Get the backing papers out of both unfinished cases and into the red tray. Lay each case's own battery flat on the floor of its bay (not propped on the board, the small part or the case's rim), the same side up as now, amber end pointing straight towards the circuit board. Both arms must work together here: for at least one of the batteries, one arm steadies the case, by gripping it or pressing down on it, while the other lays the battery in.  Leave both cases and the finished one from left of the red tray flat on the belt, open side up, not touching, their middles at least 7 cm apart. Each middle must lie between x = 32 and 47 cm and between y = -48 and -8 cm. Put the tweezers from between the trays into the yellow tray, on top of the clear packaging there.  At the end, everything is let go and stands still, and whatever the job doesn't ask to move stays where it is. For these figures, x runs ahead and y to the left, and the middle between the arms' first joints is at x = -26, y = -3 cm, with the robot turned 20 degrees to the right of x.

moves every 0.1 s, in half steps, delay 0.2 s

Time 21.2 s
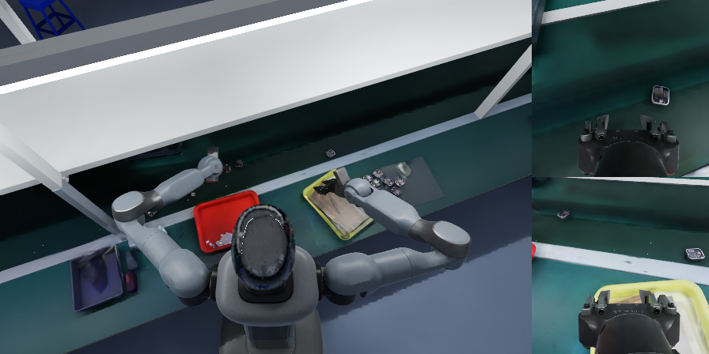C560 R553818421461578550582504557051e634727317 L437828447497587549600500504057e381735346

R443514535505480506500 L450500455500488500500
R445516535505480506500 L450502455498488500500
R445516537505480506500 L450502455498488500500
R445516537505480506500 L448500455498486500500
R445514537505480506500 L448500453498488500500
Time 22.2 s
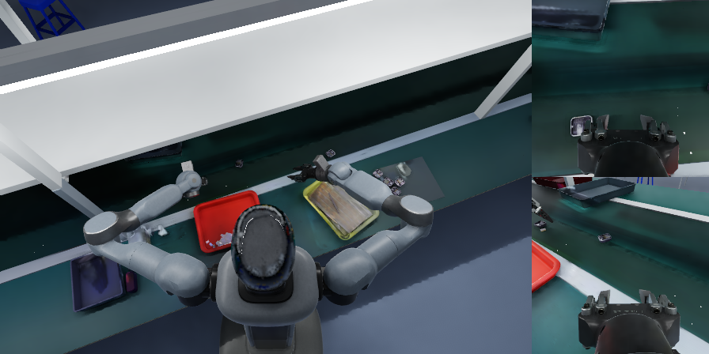C560 R521822440434565538553503585051e618736343 L410827426487588545596500528057e367731325

R459512535506486505500 L456506470498490502500
R470510527504490504500 L466506479500492500500
R485508515500494502500 L479502488
R487508513500494502500 L483504488
R483506513502494502500 L483504490498498500500
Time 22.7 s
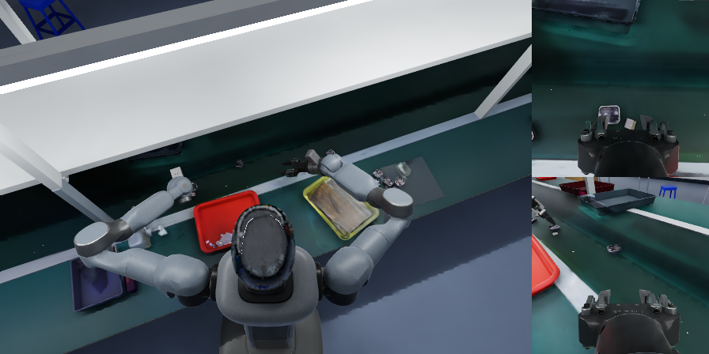C560 R509824447426560531540502591051e608742352 L399828419482589543593501537057e363731316

R483506513502494500500 L477506488498496500500
R487508509502496500500 L483504492500496500500
R489506507502496502500 L485504493
R490506505 L487504493498498502500
R492508505500496500500 L487504493
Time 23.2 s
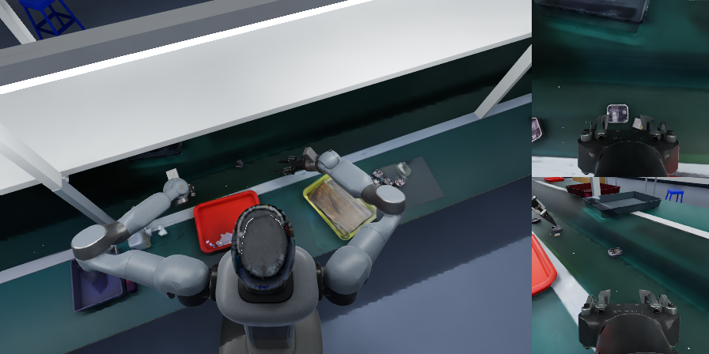C560 R505824450424558529536501593051e604744356 L395829417482589542592500539057e362730314

R490506503 L487504493500496500500
R492504505500496500500 L487504493
R496504504 L491504493
R500504502e498510498 L496502496
Re502508496
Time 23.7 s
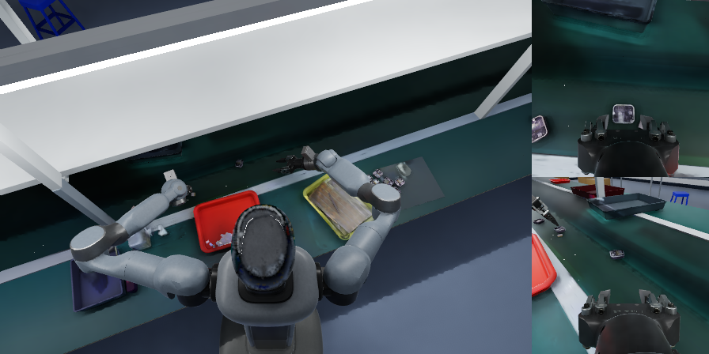C560 R503825451422557526533501594051e601745358 L392830416481589542591500541057e362730313

hold
hold
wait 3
L499512506
L497522510
L495524510
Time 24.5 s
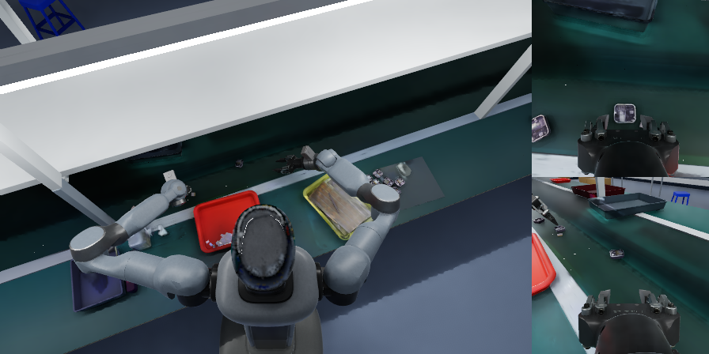C560 R503825451423557526532501595051e600746358 L392830416481589542591500541057e362730313

L495514508
L497512508
L497512506
L497512506
L497510506
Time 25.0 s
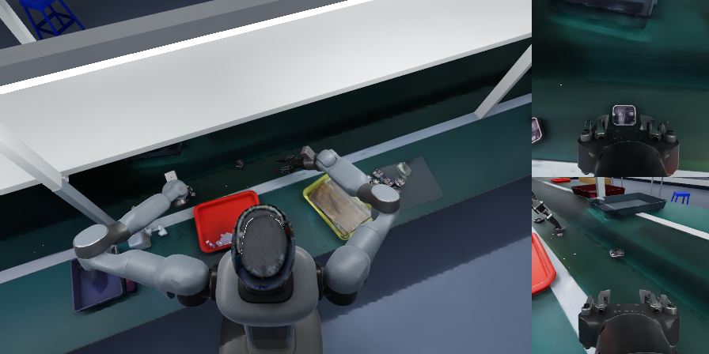C560 R503825451423558526532501595051e600746358 L392834418481589542591500541057e363731315

L499508506
L498508504
L498508504
L498506502500500502479
L500504502500500502479
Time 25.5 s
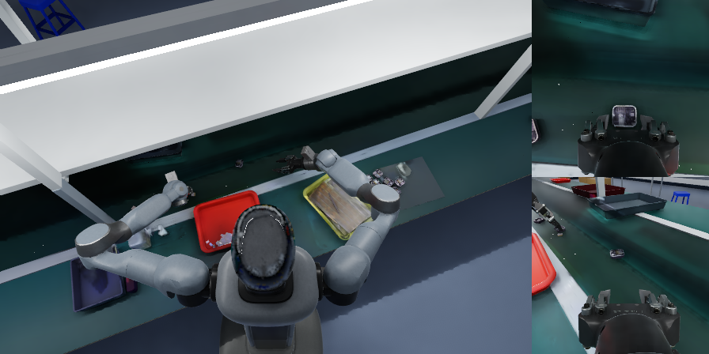C560 R503825451423558526533501595051e600746358 L391837418481589542591500541057e363732316

L502500502500500500484
L500500502500500500493
L500500502500500500493
L500500502500500500493
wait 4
L504472502
L508444505
L532444519502506498490
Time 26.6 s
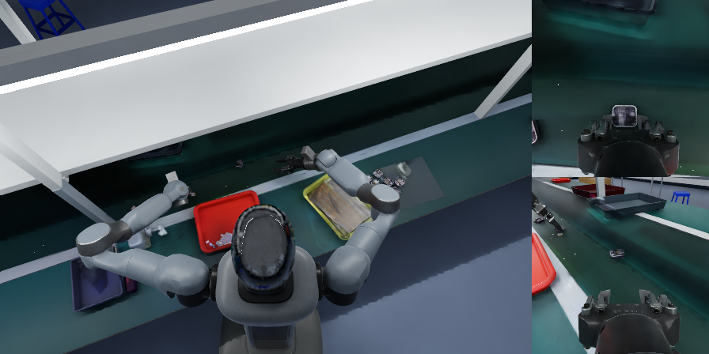C560 R503825451423558526533501595051e600746358 L391837418480589541591502541044e364732317

L556464527502514498490
L570486526500516500490
L570492530500516500490
L570496530500516500490
L564496530502514500490e517524532
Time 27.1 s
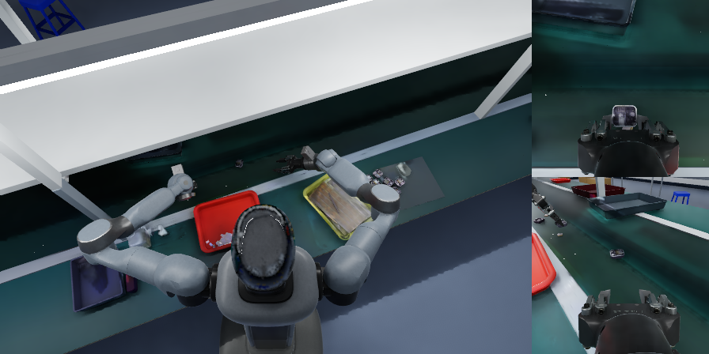C560 R503825451423558526533501595051e600746358 L402829423484589542594501533044e365732320

L564496530502514500490e519526532
L564500526500514500490
L564500528500514500490
L564498530500514500490
L564496532500514500490
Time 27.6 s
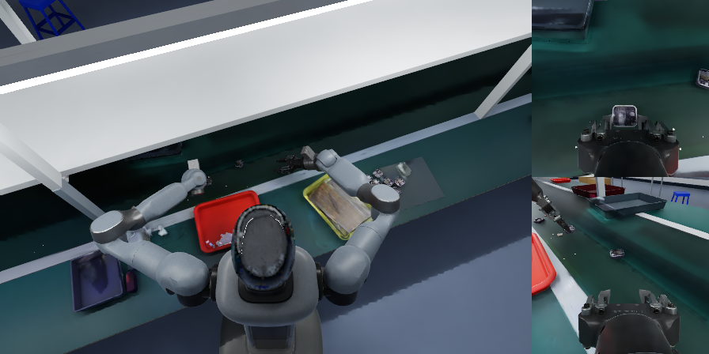C560 R503825451423558526533501595051e600746358 L419829430490589544598501520044e370736330

L564496532500514500490
L564496530502516500490
L564498530502516500490
L564500528500514500490
L564498530500514500490
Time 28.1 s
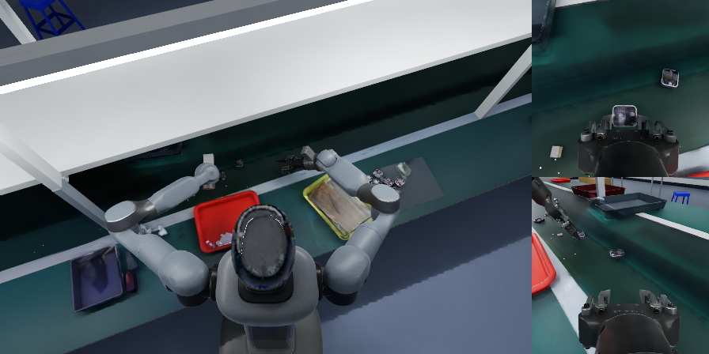C560 R503825451423558526533501595051e600746358 L436829437496589545600501507044e377739340

L562496529500514500490
L562498531500514500490
L562498531502514500490
L562498529502514502490
L562498529500514502490e542480544
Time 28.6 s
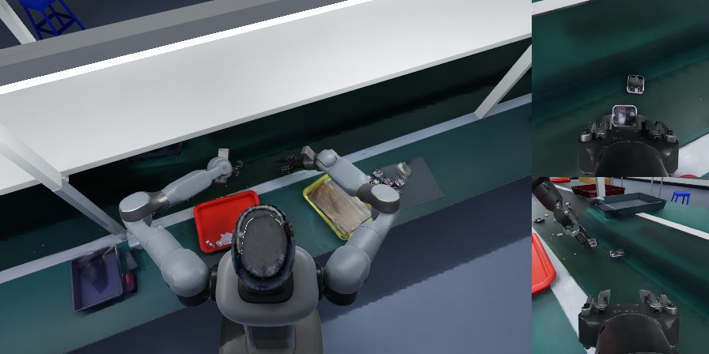C560 R503825451423558526533501595051e600746358 L453829444502589545600500494044e386740350

L564498530500514500490e544474544
L557496533502512500490
L560498531502514500490
L560504529500514500490
L550508528500512502490e547478534
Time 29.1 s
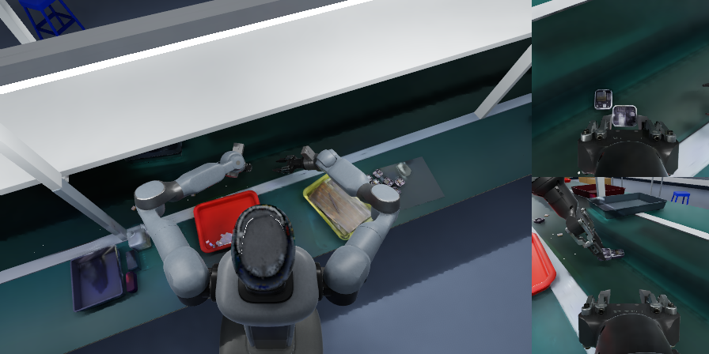C560 R503825451423558526533501595051e600746358 L470829451508589545598501481044e397738360

L530508521500508502490e536468527
L521508518502506502490
L519514516502506500490
L523518510
L515516507500504500490e525476516
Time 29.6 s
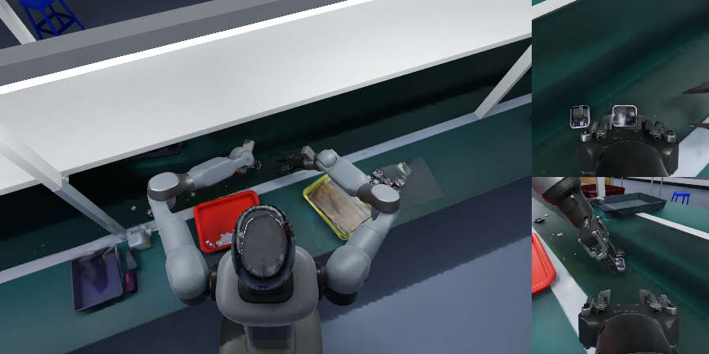C560 R503825451423558526533501595051e600746358 L481831456512589544596501471044e406735366

L513512507e525468516
L503502510
L501504506500502500490
L504508502
L502512502e515480509
